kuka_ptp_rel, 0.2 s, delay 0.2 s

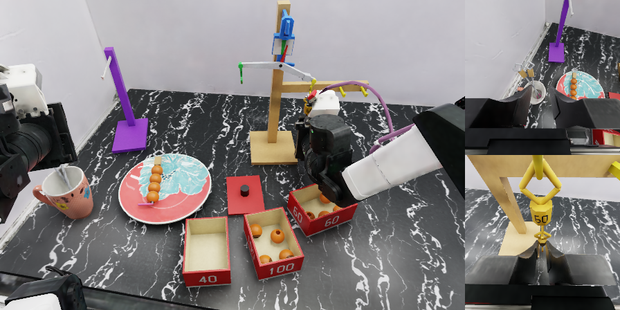R joints 34 118 56 51 24 5, 481 -62 82, 97 16 -17, 16 -99 1, 16. L joints 20 37 35 -19 -3 0, 250 405 202, 86 37 -36, 39 -92 -2, 41. Camera -106 12 552, 72 13 -68, 16 -99 -2

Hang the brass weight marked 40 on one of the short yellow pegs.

R: PTP_REL {A1 0.36, A2 -1.31, A3 -0.22, A4 -1.14, A5 0.26, A6 0.06}
R: GRIP(0.0)
L: PTP_REL {A1 -4.60, A2 15.00, A3 11.86, A4 -9.69, A5 -0.36, A6 -4.22}
L: GRIP(41.6)
